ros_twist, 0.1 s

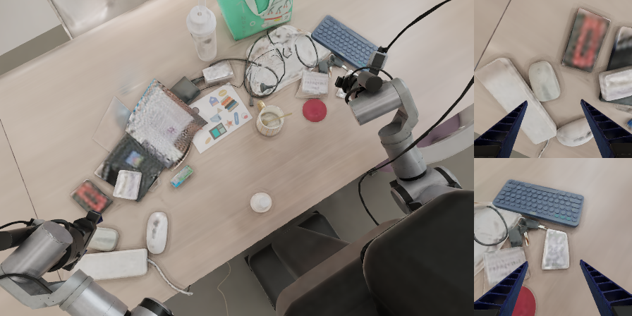R 377 -429 94, 40 -49 -77, -78 -62 0, 87. L 405 518 103, 14 10 -98, 56 -83 0, 91. Camera 248 114 928, 15 -10 -98, -53 -85 0

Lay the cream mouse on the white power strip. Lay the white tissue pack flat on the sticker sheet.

right_twist: {linear: {x: 0.022, y: -0.027, z: -0.060}, angular: {x: 0.13, y: 0.09, z: -0.31}}
right_gripper: {position: 0.086}
left_twist: {linear: {x: -0.004, y: 0.040, z: -0.053}, angular: {x: -0.10, y: 0.15, z: 0.17}}
left_gripper: {position: 0.091}
